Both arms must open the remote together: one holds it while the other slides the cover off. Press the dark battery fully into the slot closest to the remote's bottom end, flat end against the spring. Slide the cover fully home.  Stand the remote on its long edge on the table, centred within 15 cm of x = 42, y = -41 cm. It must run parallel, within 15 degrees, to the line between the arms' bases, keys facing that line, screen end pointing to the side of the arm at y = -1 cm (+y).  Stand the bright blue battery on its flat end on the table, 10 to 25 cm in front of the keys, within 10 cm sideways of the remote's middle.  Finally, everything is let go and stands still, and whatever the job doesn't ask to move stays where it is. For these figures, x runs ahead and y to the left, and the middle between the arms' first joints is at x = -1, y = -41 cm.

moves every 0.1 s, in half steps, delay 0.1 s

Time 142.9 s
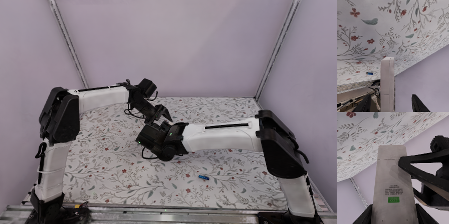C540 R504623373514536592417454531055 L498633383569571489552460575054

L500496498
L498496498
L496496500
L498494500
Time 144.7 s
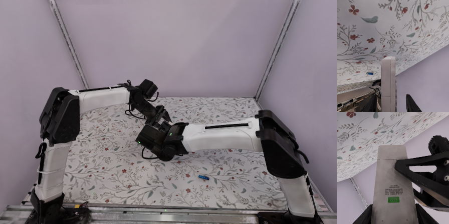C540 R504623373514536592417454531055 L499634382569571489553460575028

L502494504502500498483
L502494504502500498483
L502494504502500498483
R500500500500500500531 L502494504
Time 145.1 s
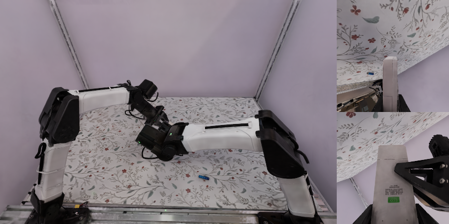C540 R504623373514536592417454531055 L499634382569572489553460575017

R500500498500500500531 L502494504
R500500500500500500527 L502494504
L502494504
L502494502
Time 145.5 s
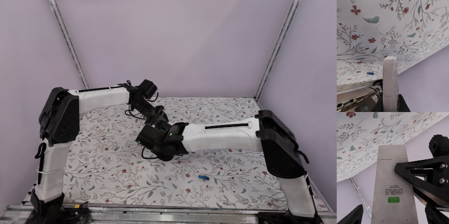C540 R504623373514536592417454531084 L499634382569571489553460575017

L502494502
L502494502
R496488472 L502496502
R493478446
R497472426496504506500
R496464412493506514500
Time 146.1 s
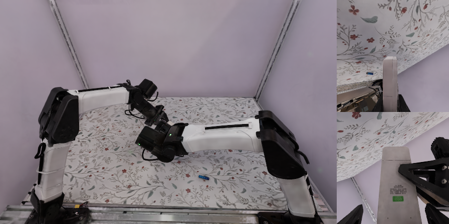C540 R503622368514538591416455531084 L499633382569571490553459575017

R516480431486512525500 L500502500512510501490
R537500456476518532500 L498506502522522503490
R551518477468520536500 L496508502532532504490
R551514485465520544500 L496512502538538506490
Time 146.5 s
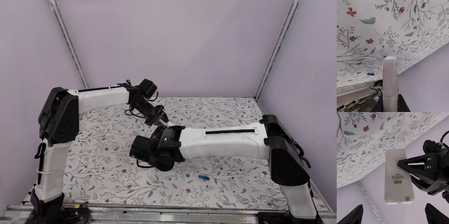C540 R504622359513546588423449538084 L499633382569571490557454568017

R554510491465520548494 L496514502541540507490
R548510493465520552494 L494518500541542509490
R539514489465520554492 L494520498541544511490
R529518486466520556500 L496524496539546514490
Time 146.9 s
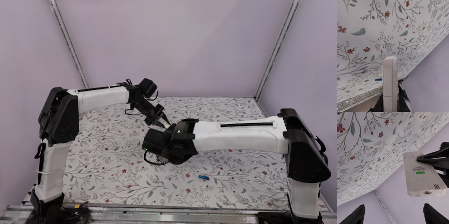C540 R512624359512559580436444551078 L498633383568573492566444550017

R523518484466518558494 L496526494539548514490
R521518483468518558500 L497532492537548514490
R519518481468518560493 L497540490535548516490
R515514481468518562495 L497542488533550518490
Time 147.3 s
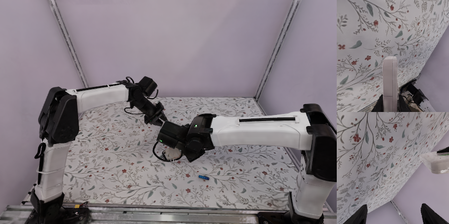C540 R520628357505572569453441565071 L497632385565576495575438525017

R511514479468518562493 L499542490533550518490
R509514479468516562500 L499546490533550518490
R507514478470516562494 L499556490531552518490
R504514476470514562500 L497562488529552520490
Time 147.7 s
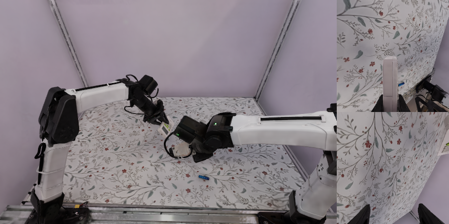C540 R526632355494581558473442577064 L496632385562579497579438497017

R500510474470514564493 L497560490527552520490
R498508474470514564495 L497558490527552520490
R496506472470512566493 L497554490527552520490
R496506472470510566495 L495554490527552520490
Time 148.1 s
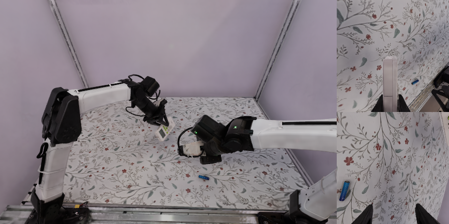C540 R532637351479585548493449586056 L496634385557582497578445470017

R494506470470508566492 L495556488527554520490
R492504470470508566495 L497556488525554520490
R490502469470506566493 L497558488525554520490
R490500467470504566495 L497558490523554523490
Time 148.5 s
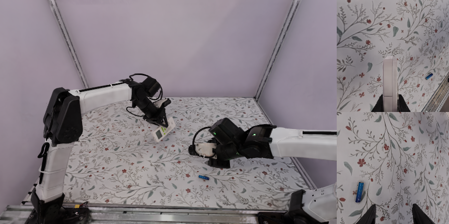C540 R538642347462584539511462592048 L495635386553585499570455445017

R492498462472502568492 L495556488523556523490
R491496460472500568495 L495556488523556523490
R491494458472496568495 L493556486521556523490
R489492459474494570500 L493556486519556523490
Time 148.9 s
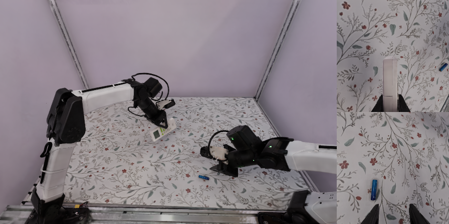C540 R543647342445577531524479595039 L495637386549587500557468425017

R486508465480492561500 L495556486517554521490
R480518469485490551500 L495556486513548519490
R475518478491488543500 L495554484509542519490
R471504490496490536500 L495552484505534518490
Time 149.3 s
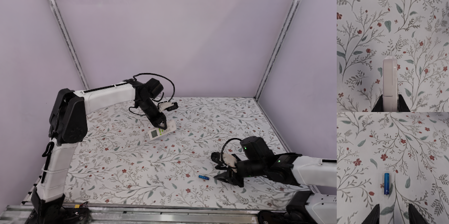C540 R546655336431568524529495596038 L494638386545589500540480411017

R472484498500492530500 L497552486509538519490
R472468504504492526500 L495556484511544519490
R474464506503492522500 L495560484513550521490
R480472501501492518500 L493564486516554523490
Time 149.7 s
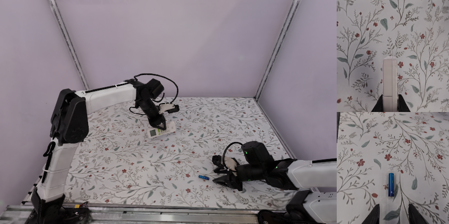C540 R545657335425563522528499596038 L494639386542591501526489404017

R484478497499494514500 L495566484511544521490
R484482495499494512500 L495566484505534520490
R488486497499494510500 L495566484501524516490
R492490497498496506500 L495570484499518516490
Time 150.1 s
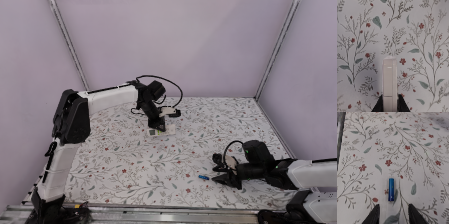C540 R543655336422559522526499596038 L493641386538592502509498400017

R496496498 L495574484497516514490
R498498500 L495580482495514514490
L497576482493512514490
L497570482493510514490
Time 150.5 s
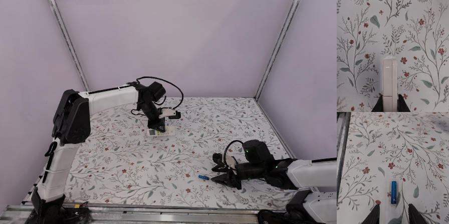C540 R542654335420557520525501597038 L493643386538593502503501400017

L497566482493508514490
L497562482493506512490
L497560482491506513490
L497560480491506513490
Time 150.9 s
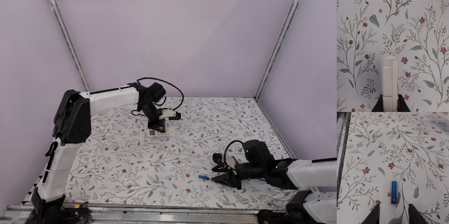C540 R542654335420557520525501597038 L493644387537593503502502400017

L495556482491504513490
L493538484493502510490
L495514490
L498496496
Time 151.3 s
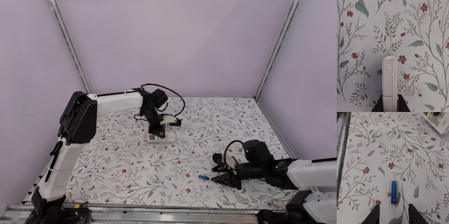C540 R542654335420557520525501597038 L493652385532595498500498400017

L498494498
L496494500
L496494500
L496492500
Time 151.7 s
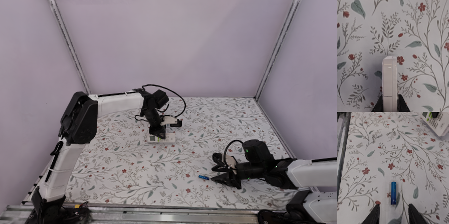C540 R542654335420557520525501597038 L493652384532595498500498400017

L498492502
L500492504
L500492504
L502492506
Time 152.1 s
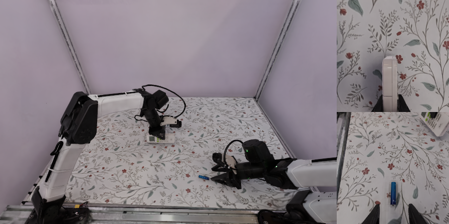C540 R542654335420557520525501597038 L493652383531595497500497400017

L502492506
L502492506
L502492506
L502492506
L502492506
L500494504
L500496502
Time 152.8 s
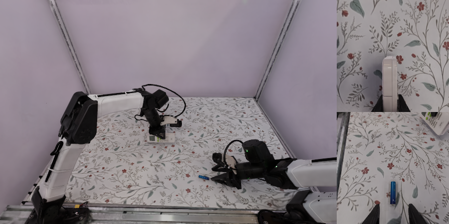C540 R542654335421557520525501597038 L493652384531595497500497400017

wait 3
L500504500
L502510500
L502516500
L502520500
L502526500
L502532498
L500538496
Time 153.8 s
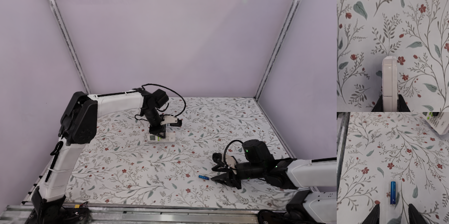C540 R542654335421558520525501597038 L493652385532595499500499400017

L500542494
L500544494
L500548494
L499544492
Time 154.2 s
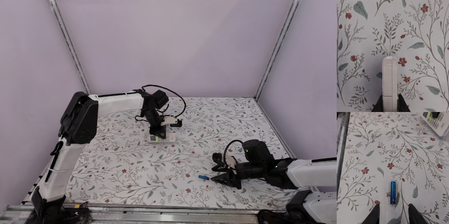C540 R542654335421558520525501597038 L494653385533594499500499400017

L497542492
L497540490
L497540490
L495540490
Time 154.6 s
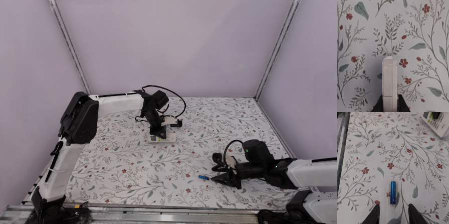C540 R542654335421558520525501597038 L494653385534594500500500400017

L495540490494500504490
L495536490496500504490
L499528492
L498520494
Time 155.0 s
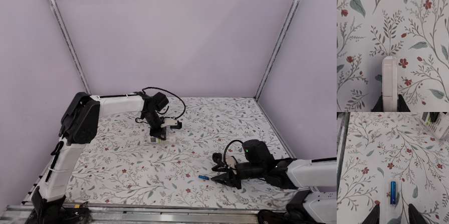C540 R542654335421558520525501597038 L494656385534594500500500400017

L500500500500500500490
hold
L500498500
hold
R494506500 L500498500500500500540
R486514501500504500500 L500498500500500500540
R480520503 L498484498500500500534
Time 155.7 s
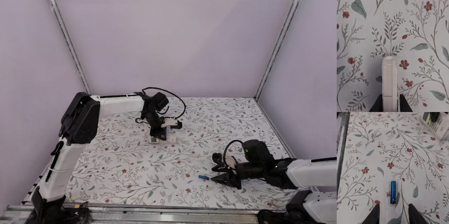C540 R543655335421558520525501597038 L494656385534594500500500400038

R476516506504508504500 L494468498
R478516507504508506500 L490446499
R483516509506508506500 L486424499
R492518505504506506500 L474398508508494499500
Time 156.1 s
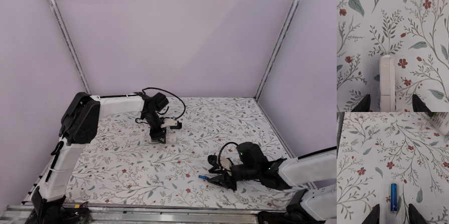C540 R539659336422559521527502596038 L493656384533594498500498400056

R496518500504504506500 L463378514516488497500
R498512498504504506500 L459382515518488497500
R498514496504502506500 L447380519524478494500
R498516496504502504500 L433398518528472496500
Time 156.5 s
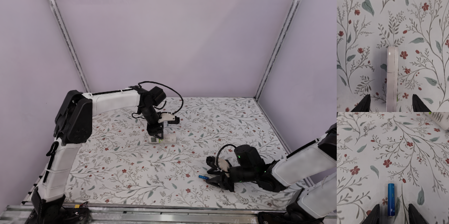C540 R539662337423559523529501596038 L490646386532595503503502400056

R500512494 L443430512522476499500
R503510490 L449432521526474494500
R509510485 L460430529530476492500
R509510485 L457432525530474492500
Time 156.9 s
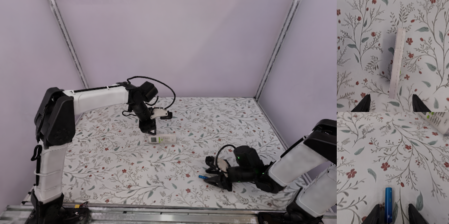C540 R538663338421557524529499596038 L481641386530595513514510401056

R509510485 L470430526525480490500
R507510486 L476430528525482488500
R507510488 L479436523523484490500
R505510490 L475444518520484493500
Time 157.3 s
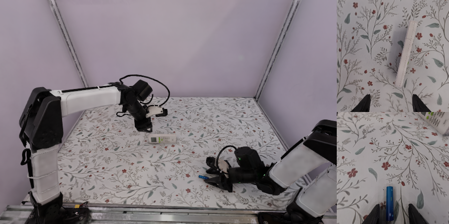C540 R538663337421556525530499596038 L476637387529593523522517404056

R505510492 L477442517520486493500
R505510492 L479440517519486491500
R505510492 L479442517519486491500
R505510492 L479442515519486491500
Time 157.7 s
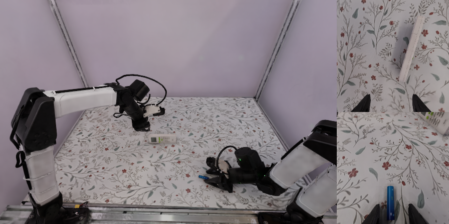C540 R538663337421556525530499595038 L473636388527592528527521406056

R506510494 L483444517519488491500
R506510494 L487448515515492491500
R506510494 L493450514513494491500
R506510494 L495454514513494491500
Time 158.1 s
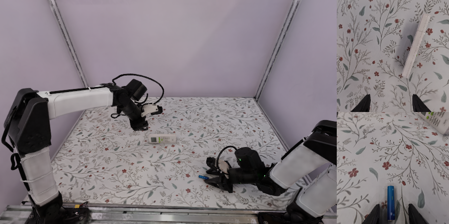C540 R538663337421556525530499595038 L471634388526591532530523407056

R506510494 L497454512511496491500
R506508494 L497454510512496493500
R504508496 L497458508512496493500
R504506496 L499468508508498495500
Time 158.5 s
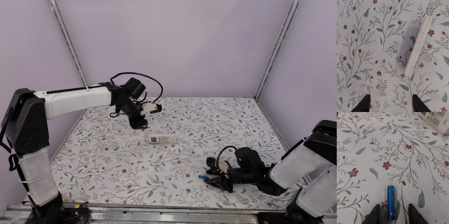C540 R538663337421556525530499595038 L471632389527590534532525409056

R504506496 L500484506
R504506496
R504506496 L502504502
R504506496 L502504502
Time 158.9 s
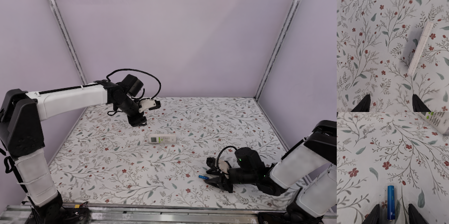C540 R538663337421556525530499595038 L470628390529588537533527410056

R504506496 L502504502
R504506496 L502504502
R504506496 L502504502
R504506496 L502504502
R504506496 L502504502
R504506496 L502504502
R504506496 L502506500
R504506496 L500508498
R504506496 L500506496
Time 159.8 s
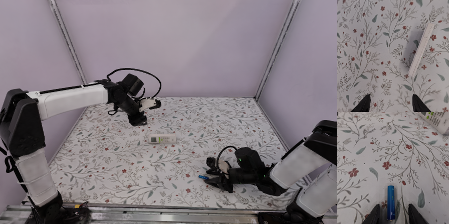C540 R538663337421556525530499595038 L471628391529588538533528410056

R504506496 L500504496
R504506496 L500504496
R504506496 L500504496
R504506496 L500504496
R504506496 L500502496
R504506496498500498463 L500504496
R504506496498500498463 L500504496
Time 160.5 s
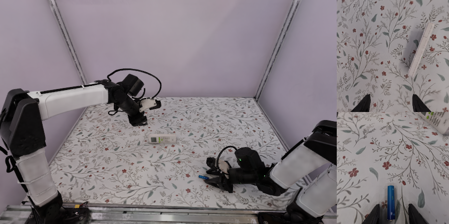C540 R538663336421556524529500596029 L471628390529588537533527410056

R504506504500502498480 L500502498
R505504510500504498492
R505504508500504498492
R505504508500504498492
R501464510496506496492
R499424510490508497492
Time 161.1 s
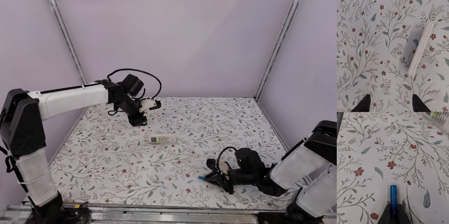C540 R538663335420556522528501596009 L471628390529588537533527410056

R487420511476514496492
R469426518464518500493
R457454519454520501493
R455468517448522501493
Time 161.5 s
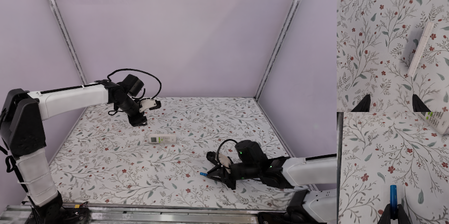C540 R538655335425563519533511594009 L471628390529588537533527410056

R451464519452524507493
R440448528459526513493
R434446530461526515493
R432446530461526513493
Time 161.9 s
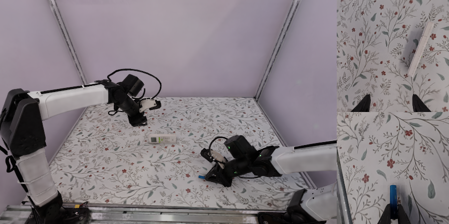C540 R536658334434575507549535580009 L471628390529588537533527410056

R430444529463528512492
R428444527463528512493
R427446525463528512492
R427448525461530511492
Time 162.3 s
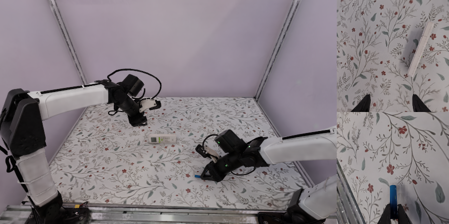C540 R532657334439579500560547565009 L471628390529588537533527410056

R427448525461530511492
R427448523463530510492
R427450521462530508492
R427452521462532506492
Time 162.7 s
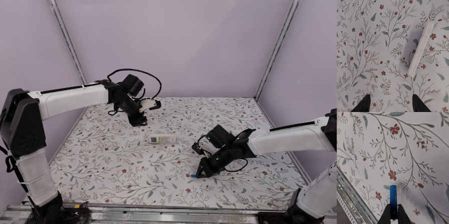C540 R528657335444582492572554543009 L471628390529588537533527410056

R427452521462532506492
R427452519464534504492
R429454517464534502492
R427454515464534502492
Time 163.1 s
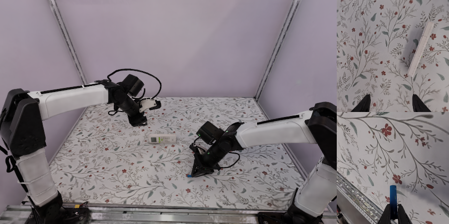C540 R523656335450585483584552517009 L471628390529588537533527410056

R429456517466534500492
R431458514466536498492
R431458514466536496492
R431460512466536496492
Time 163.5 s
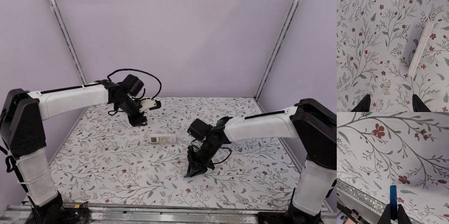C540 R518655334456586475590543493009 L471628390529588537533527410056

R433462510466536494492
R434462508468538494492
R436462508467538492492
R434462506467538490492
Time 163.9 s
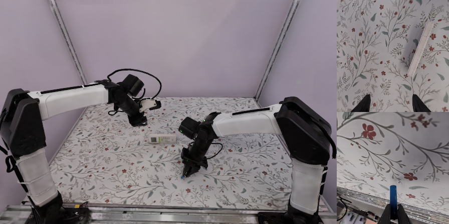C540 R514654334462587468592531474009 L471628390529588537533527410056

R434464508469538490492
R436468506469538488492
R440472502469540486492
R442476500469540484492
